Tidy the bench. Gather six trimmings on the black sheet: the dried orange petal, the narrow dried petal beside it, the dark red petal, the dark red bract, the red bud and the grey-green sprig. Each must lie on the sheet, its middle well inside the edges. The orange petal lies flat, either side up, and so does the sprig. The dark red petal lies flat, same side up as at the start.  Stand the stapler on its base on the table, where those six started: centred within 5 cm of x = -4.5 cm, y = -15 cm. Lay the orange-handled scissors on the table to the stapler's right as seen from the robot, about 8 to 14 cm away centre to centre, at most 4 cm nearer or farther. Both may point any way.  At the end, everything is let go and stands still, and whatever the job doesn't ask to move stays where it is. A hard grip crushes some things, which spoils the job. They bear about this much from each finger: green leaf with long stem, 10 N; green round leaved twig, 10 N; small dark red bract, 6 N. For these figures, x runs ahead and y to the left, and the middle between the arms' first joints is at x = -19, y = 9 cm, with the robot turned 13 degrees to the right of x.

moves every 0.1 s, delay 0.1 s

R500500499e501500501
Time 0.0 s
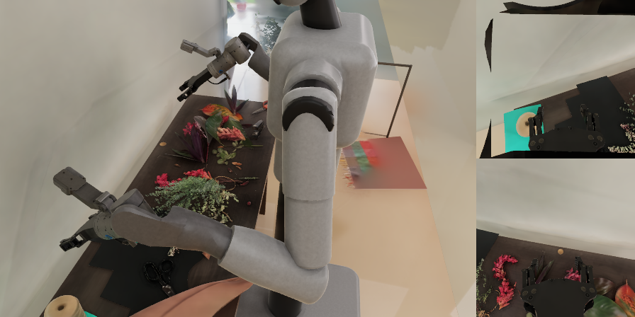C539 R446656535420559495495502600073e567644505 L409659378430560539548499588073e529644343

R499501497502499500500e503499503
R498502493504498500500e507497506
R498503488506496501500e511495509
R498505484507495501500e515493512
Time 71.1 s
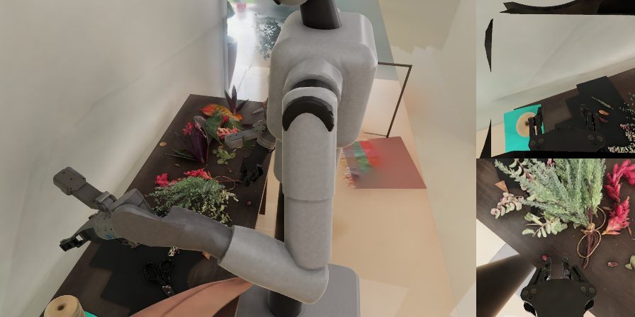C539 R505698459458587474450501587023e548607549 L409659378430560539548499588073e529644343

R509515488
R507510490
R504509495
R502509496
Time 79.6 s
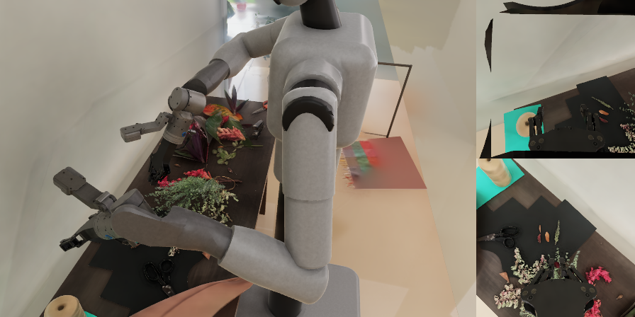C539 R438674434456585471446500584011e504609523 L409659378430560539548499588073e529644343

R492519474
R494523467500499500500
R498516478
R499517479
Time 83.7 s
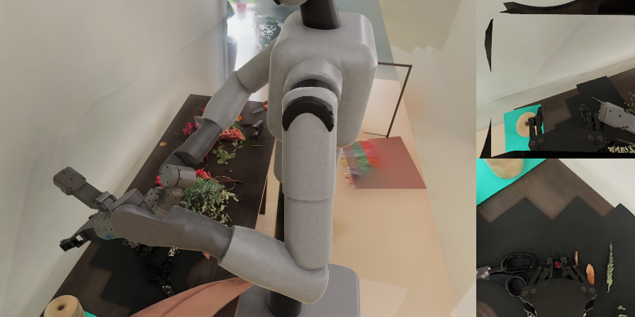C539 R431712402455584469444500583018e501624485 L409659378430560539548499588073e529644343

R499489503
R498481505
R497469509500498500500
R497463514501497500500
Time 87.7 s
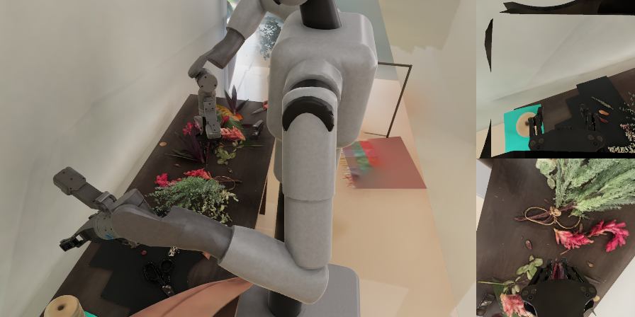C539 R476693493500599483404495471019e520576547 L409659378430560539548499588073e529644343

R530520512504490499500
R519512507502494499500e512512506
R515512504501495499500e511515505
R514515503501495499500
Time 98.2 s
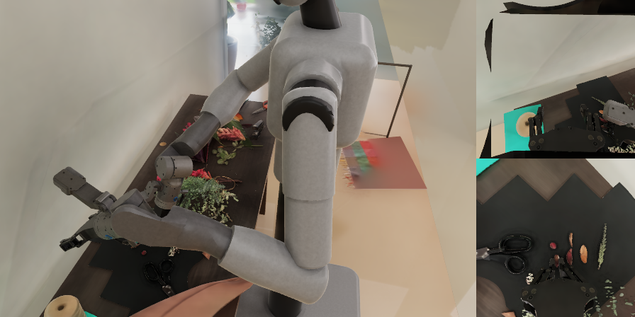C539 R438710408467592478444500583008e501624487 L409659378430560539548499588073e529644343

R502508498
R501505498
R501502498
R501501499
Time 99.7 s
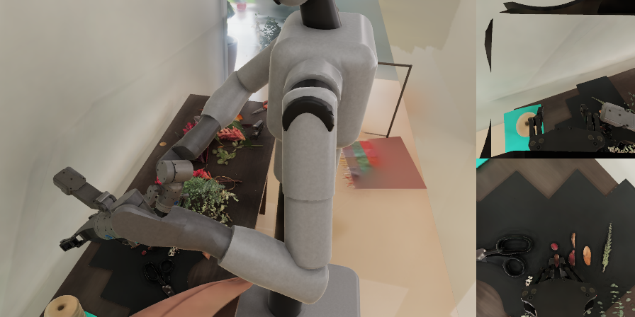C539 R438713408467592478444500583015e501624486 L409659378430560539548499588073e529644343

R500496500
R499488502
R499480504
R497469509501499500500
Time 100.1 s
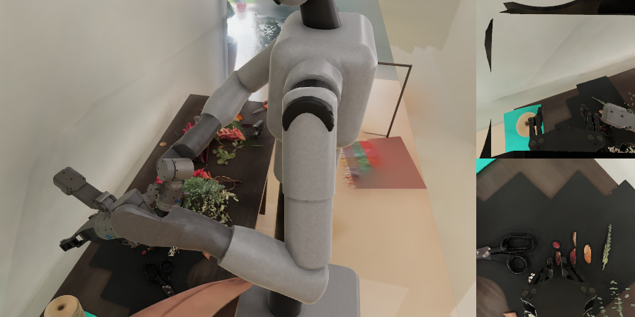C539 R439709408468592478444500583017e501623488 L409659378430560539548499588073e529644343

R496462514
R495456525501498501500
R496454532501496500500
R496456540501496500533e492472544
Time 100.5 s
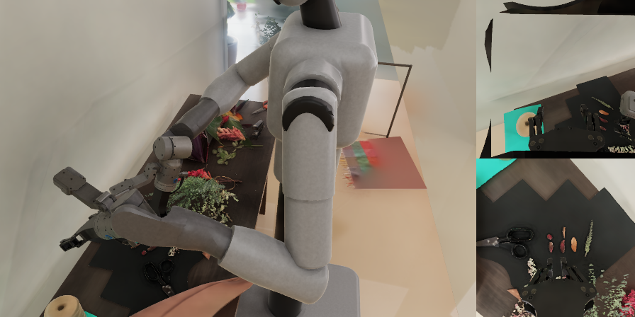C539 R439696414470593478441500581017e500620497 L409659378430560539548499588073e529644343

R496458543501496500533e492466545
R498463550503495501522
R502466550503495500505
R503475545502496500500
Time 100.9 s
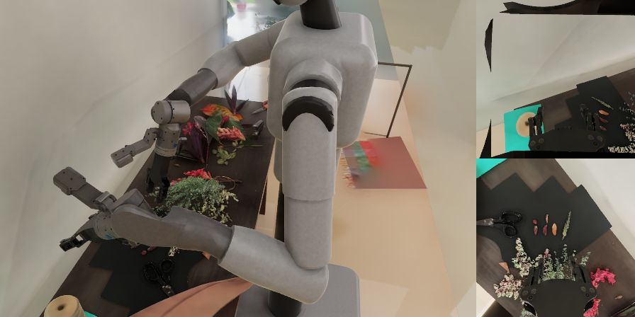C539 R441679434474594478435499576049e500609515 L409659378430560539548499588073e529644343

R503483539e506468534
R505488537501498500500e506466532
R501491527502498501500
R503494525502498500500
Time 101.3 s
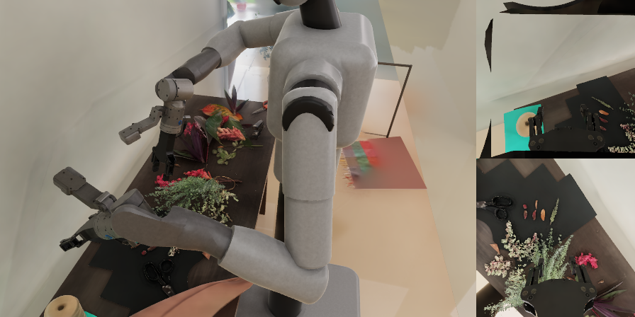C539 R442675446475594478433499574049e502599527 L409659378430560539548499588073e529644343

R509496530502497499500e510477521
R508496539502497500500e513471525
R503496526
R506497525501499500500
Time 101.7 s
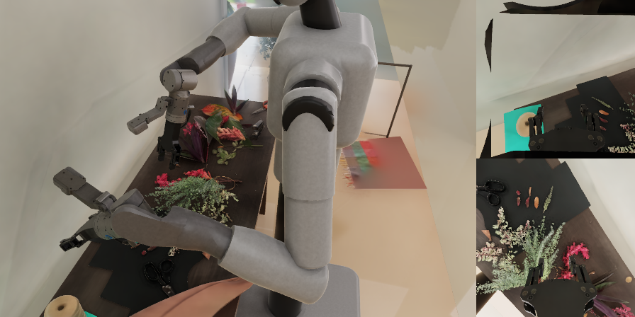C539 R445674459476595479430498571049e507591535 L409659378430560539548499588073e529644343

R510498529501498499500e514478517
R511498538502498499500e517473520
R505497526
R507498525501499500500
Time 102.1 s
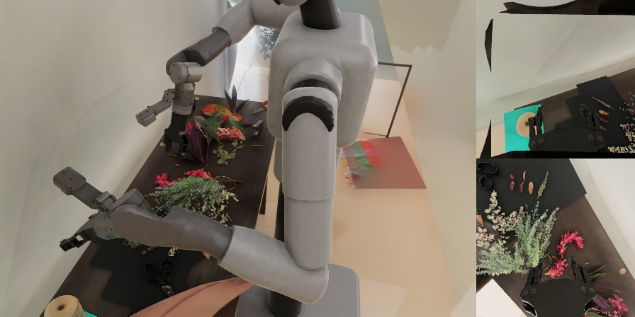C539 R449673469478595480428498569049e513584542 L409659378430560539548499588073e529644343

R512498529501497500500
R514498536502498499500e522479516
R509498522e512481509
R508497524501499500500
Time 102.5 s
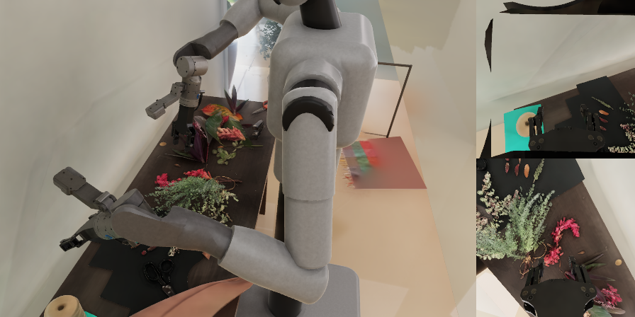C539 R454673480480596480425498567049e520579547 L409659378430560539548499588073e529644343

R514498528501497500500
R516498535501498500500
R510498521
R510498522501499500500
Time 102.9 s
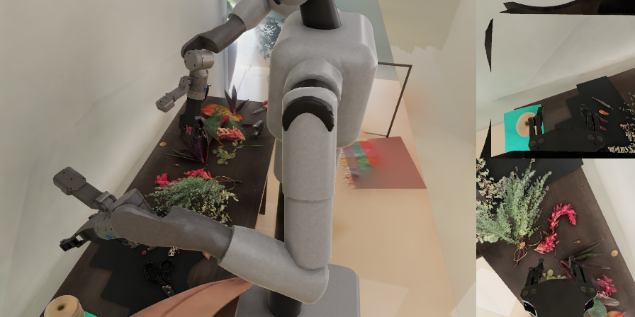C539 R460673490481596480423498564049e528575551 L409659378430560539548499588073e529644343

R515498527501497499500
R518498533501498499500
R511498521
R512498520501499500500
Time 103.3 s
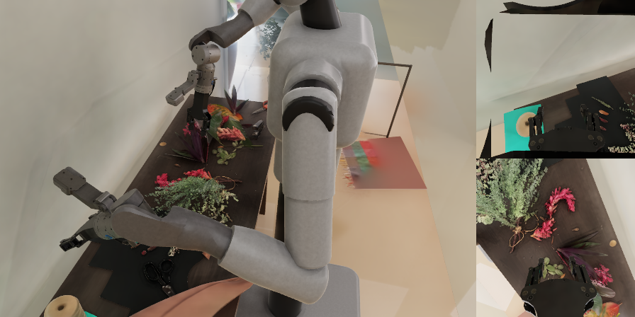C539 R465673499483597481421498561049e535573553 L409659378430560539548499588073e529644343

R516498526501497500500
R519498531501498499500
R512498520
R512498519500499500500
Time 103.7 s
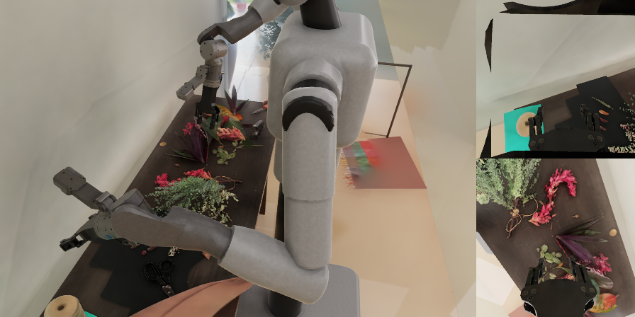C539 R472673510485597482419498558049e546572555 L409659378430560539548499588073e529644343

R517498524501498500500
R521499530501499500500
R512498518
R513499518500499500500
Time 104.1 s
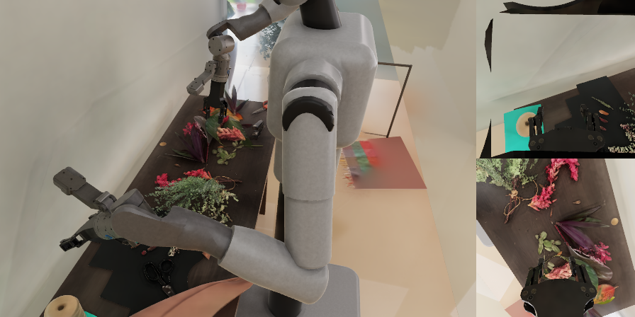C539 R479673519486597482417498556049e556572556 L409659378430560539548499588073e529644343

R518499524501497500500
R522499529501498499500
R512498518
R512499519500500500500
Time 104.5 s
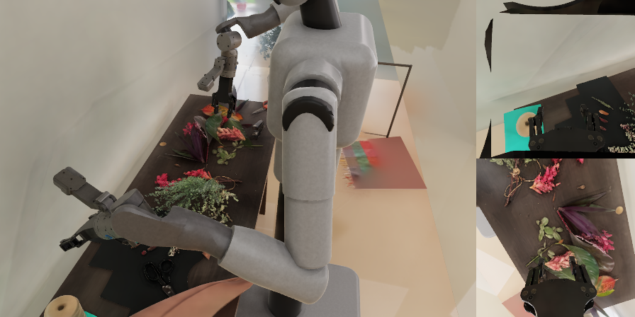C539 R486673527488598483415499552049e564574556 L409659378430560539548499588073e529644343

R519500524501498500500
R523501529501499500500
R513499517
R513500518500500500500
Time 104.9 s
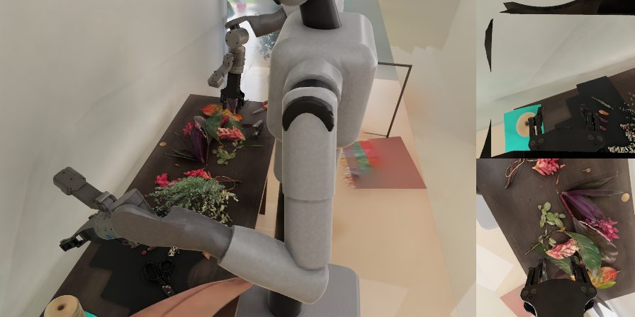C539 R494674537490598484413499550049e575577554 L409659378430560539548499588073e529644343

R518501523501497500500
R523503529e521499493
R515502518500500500500e512496496
R518507518501499499500
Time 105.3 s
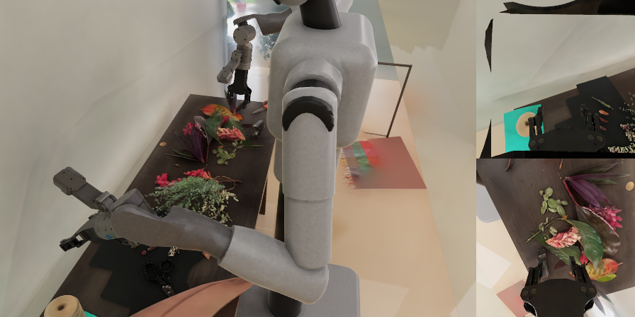C539 R500674545490598484412498547049e581578552 L409659378430560539548499588073e529644343

R522509522501497499500
R526510526501499498500
R516507517
R516510515501499499500
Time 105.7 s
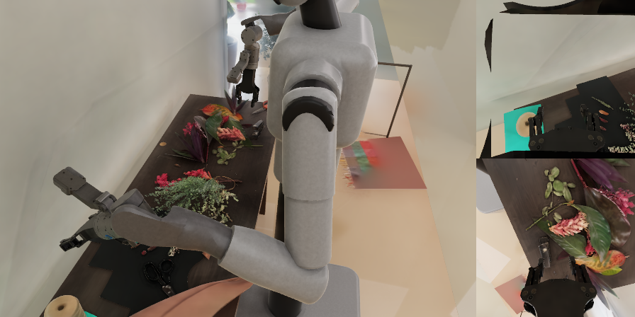C539 R509678554492599486410499544049e585578550 L409659378430560539548499588073e529644343

R520515519501497500500
R525518523501498499500
R516512515e501494500
R512513511e497494502
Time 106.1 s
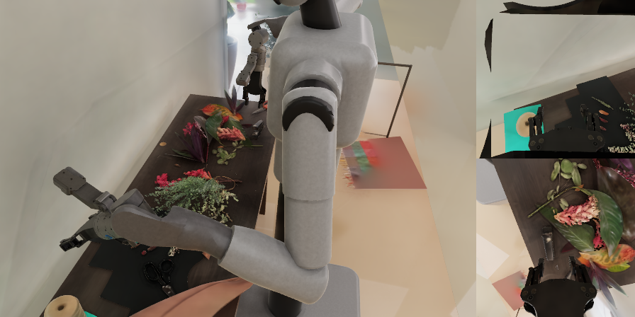C539 R515683560494599486409500541049e586578550 L409659378430560539548499588073e529644343

R510515510501498500500
R512516511
R509513508
R506509506500499499500
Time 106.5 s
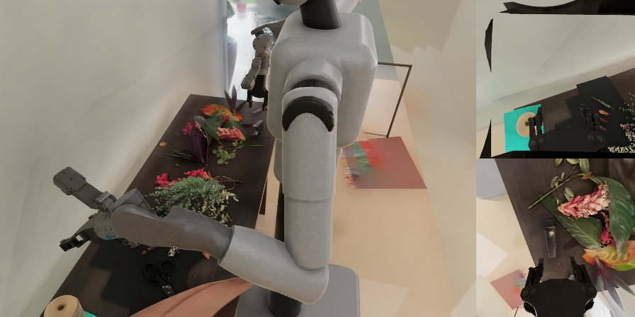C539 R520689564494599487408499539049e585576550 L409659378430560539548499588073e529644343

R503508503
R501508502
R502507501
R501506501
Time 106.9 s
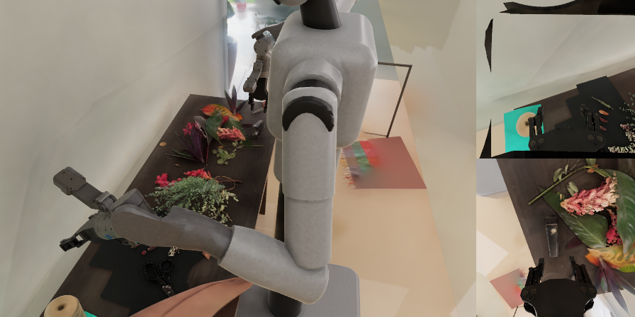C539 R521692565495599487408500538049e583576551 L409659378430560539548499588073e529644343

R501506502
R501507502
R501507501
R500504500
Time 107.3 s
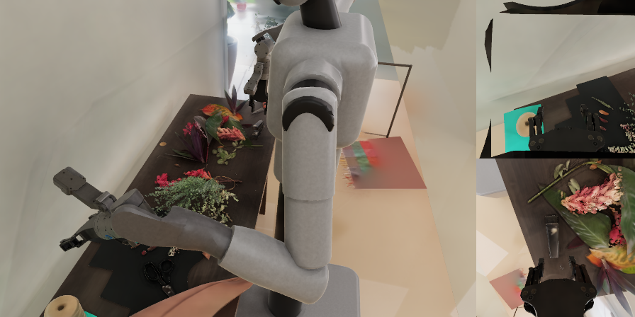C539 R522694566495599487408500538049e581576552 L409659378430560539548499588073e529644343

hold
hold
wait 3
R498507491
R496514482
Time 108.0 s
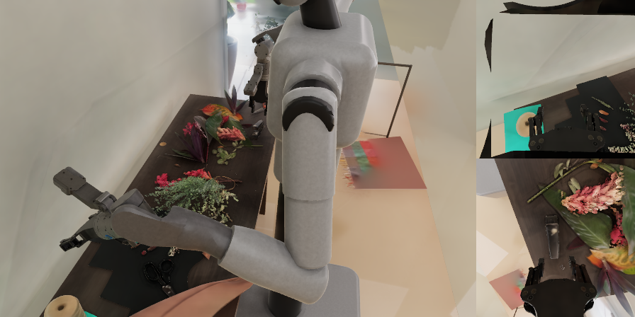C539 R521696565494599488408499539049e579576553 L409659378430560539548499588073e529644343

R497525481500498500500
R498532487
R502523494
R504518498
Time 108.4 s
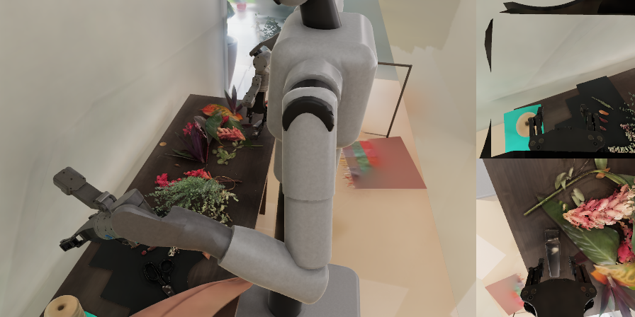C539 R519706559494599487407499537049e571577555 L409659378430560539548499588073e529644343

R502520500
R502514500500499499466
R503505500500499499466
R501500500500500499476
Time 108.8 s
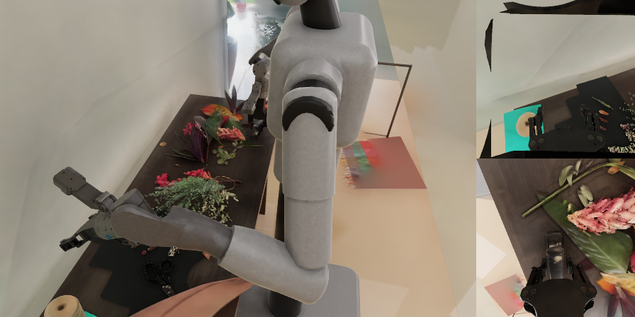C539 R520711559494599487407500537024e566578556 L409659378430560539548499588073e529644343

R500500500500500500491
R500500500500500500491
R500500500500500500491
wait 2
R500494500
R500488500
R498476501
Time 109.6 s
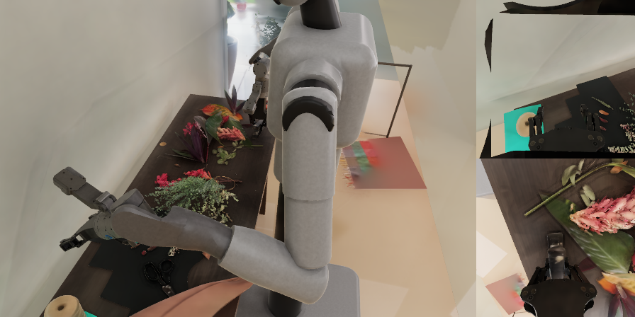C539 R521710559496599487407501536024e567577555 L409659378430560539548499588073e529644343

R496467500
R494478500
R493492500e503496499
R497498501e497496501
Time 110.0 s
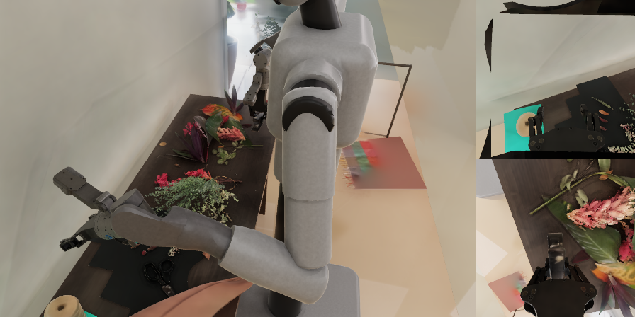C539 R520701559494599487407499537024e576576554 L409659378430560539548499588073e529644343

hold
hold
hold
R498499500
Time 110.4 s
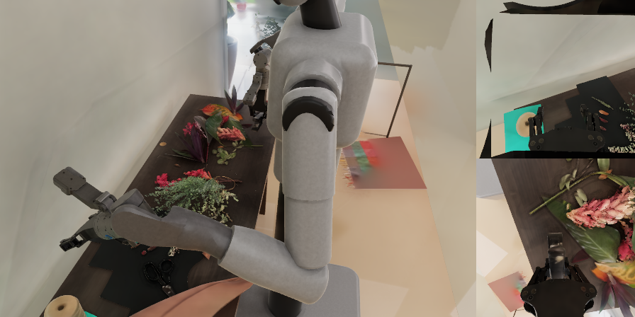C539 R521701559495599487407500537024e575576554 L409659378430560539548499588073e529644343

R498499500
hold
hold
R499493487500508500490
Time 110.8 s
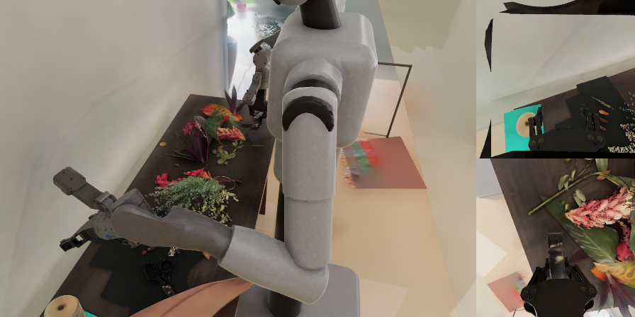C539 R520701559495599487407500537024e577575553 L409659378430560539548499588073e529644343

R498486475500516500490
R498485468500519500490
R497486468500519501490
R496489467500518501490
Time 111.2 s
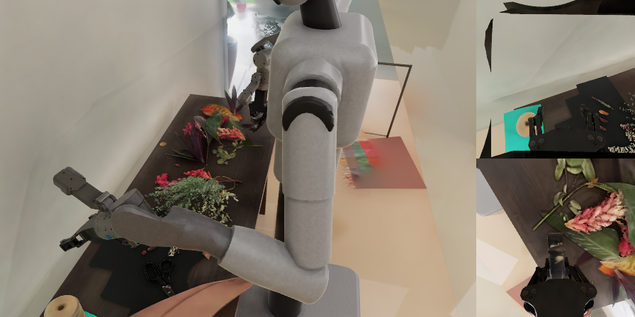C539 R519696548492599489420500560024e582574552 L409659378430560539548499588073e529644343

R495491466500519501490
R496494465499519500490
R496495465499518500490
R495497465500518500490
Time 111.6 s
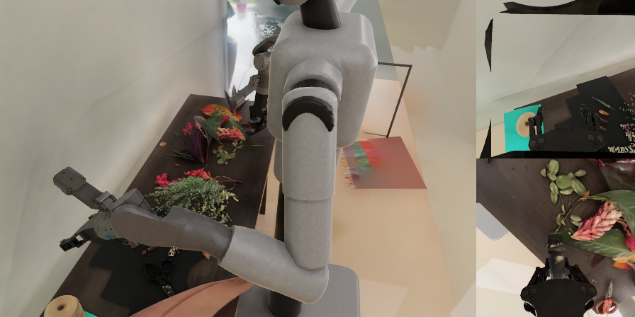C539 R518694536489599492437500578024e584574551 L409659378430560539548499588073e529644343

R495499464500518500490e487501505
R495500464500517500490e480501507
R498502465500517499490
R498504464500517499490
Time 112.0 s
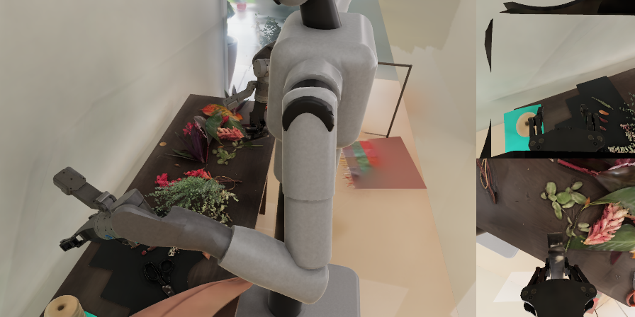C539 R515693521487599496466499594024e577576553 L409659378430560539548499588073e529644343

R496505464500517500490
R495506464499517500490
R497508465499517499490
R498511465500517499490
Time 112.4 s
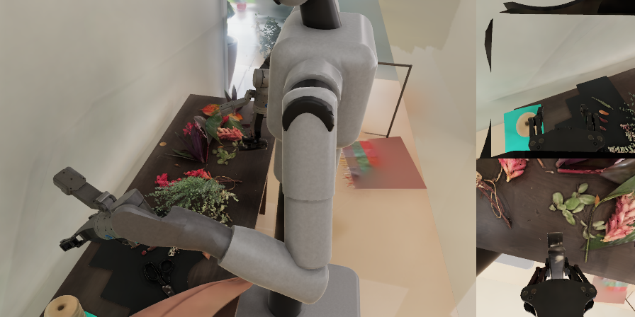C539 R513695509485599499490499599024e564579556 L409659378430560539548499588073e529644343

R498513465500517500490e458526498
R498516466499517499490e463532494
R500518469498517499490
R500513481499509500490
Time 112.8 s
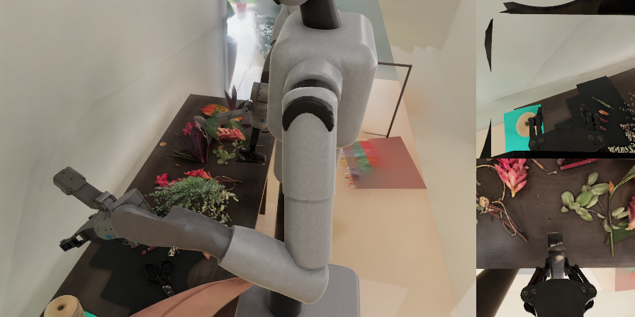C539 R511700496486599503517500599024e547588555 L409659378430560539548499588073e529644343

R501512486500505499490
R499513489501505499490
R498512488500504500490
R500510491
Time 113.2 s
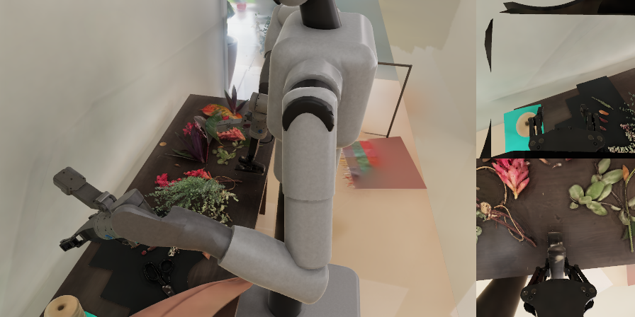C539 R510706489486599504527500596024e539596552 L409659378430560539548499588073e529644343

R501508494500502500490
R500507495
R500506496
R500506497
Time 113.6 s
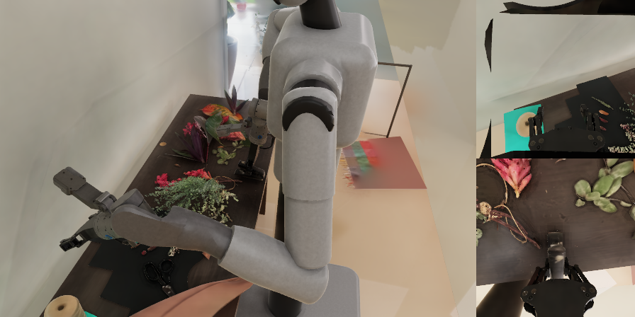C539 R510708487486599504529500596024e536599550 L409659378430560539548499588073e529644343

R500506497
R499506496
R499505497
R500503498
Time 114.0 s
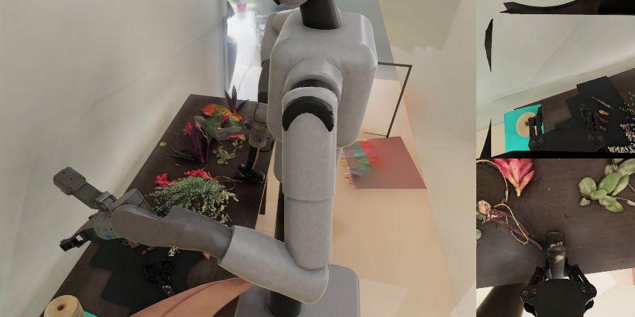C539 R510711486486599505529499596024e535601549 L409659378430560539548499588073e529644343

hold
hold
hold
R500501500500500500522
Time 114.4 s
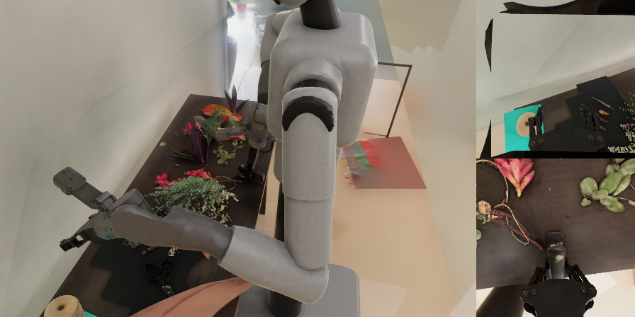C539 R510711486486599505529499596024e534601548 L409659378430560539548499588073e529644343

R500501500500500500522
R500501500500500500517
hold
hold
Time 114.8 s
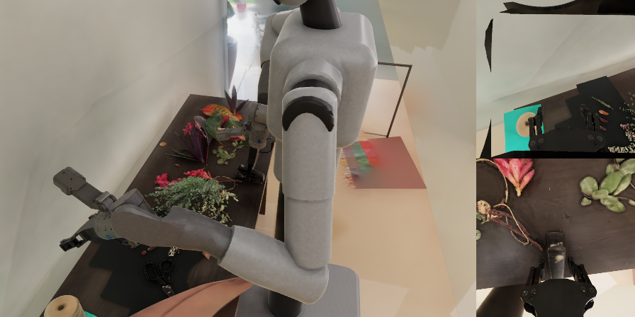C539 R510711486486599505529499596045e534601549 L409659378430560539548499588073e529644343

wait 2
R500493500
R500486500
R499477501
R499472501
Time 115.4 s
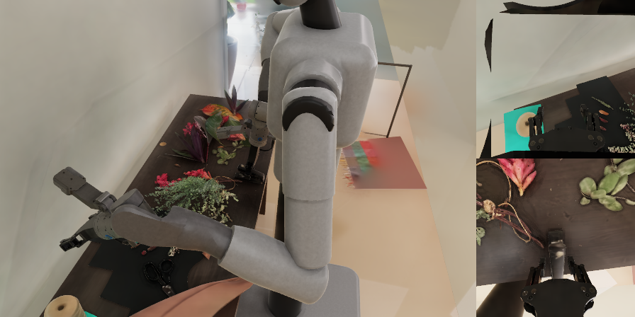C539 R510706486487599505529499596045e537598550 L409659378430560539548499588073e529644343

R501475513500498500500
R503480525500496500500
R504487534500494501500
R505491536500493501500
